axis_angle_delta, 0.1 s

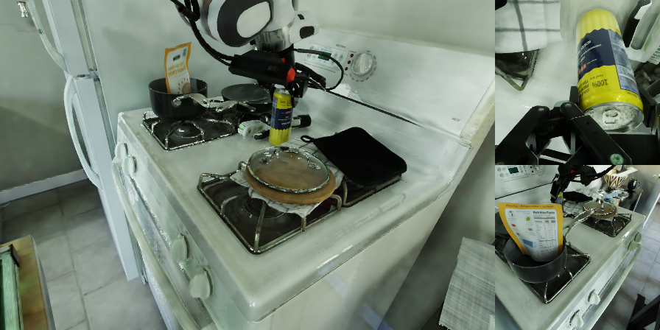R 729 109 122, 45 14 -88, -29 96 0, 58. Camera 222 -372 353, 54 65 -53, 79 -61 5

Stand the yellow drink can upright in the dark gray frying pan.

position: 0.0 0.0 0.5; rotation: -0.68 0.60 -0.43 0.3; gripper: 1.8
